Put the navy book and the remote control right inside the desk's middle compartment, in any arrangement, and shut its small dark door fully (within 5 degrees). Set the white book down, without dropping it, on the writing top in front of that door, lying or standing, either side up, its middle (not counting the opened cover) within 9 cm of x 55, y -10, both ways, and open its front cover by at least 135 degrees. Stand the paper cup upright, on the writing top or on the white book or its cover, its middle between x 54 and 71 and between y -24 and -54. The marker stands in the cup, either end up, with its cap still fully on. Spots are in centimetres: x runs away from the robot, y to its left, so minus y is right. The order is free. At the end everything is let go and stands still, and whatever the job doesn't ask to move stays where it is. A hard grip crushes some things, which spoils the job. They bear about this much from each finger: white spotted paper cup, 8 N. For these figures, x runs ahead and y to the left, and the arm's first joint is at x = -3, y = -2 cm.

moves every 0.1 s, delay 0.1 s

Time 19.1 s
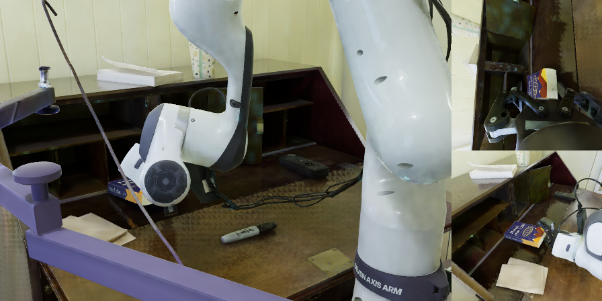C518 R464601516485535592522592468088e519473426

R493491507
R494491506499500498500
R496492505
R497492503
R498492502500501500460
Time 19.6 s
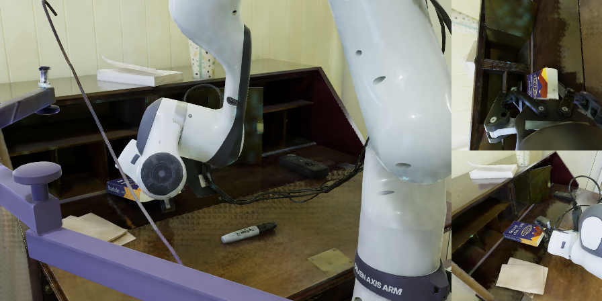C518 R463601518485537592523591467088e519473427

R499492501500501500460
R499492501500501500460
R499492501500501500460
R500493500500501500460
R501494499500501500460
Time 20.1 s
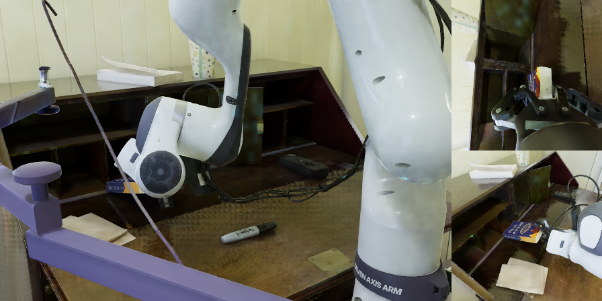C518 R462600519485537592523591467050e519473427

R501495498500501500460
R501495498500500500464
R501496497500500500472
R502497498500500500473
R502498498500500500473
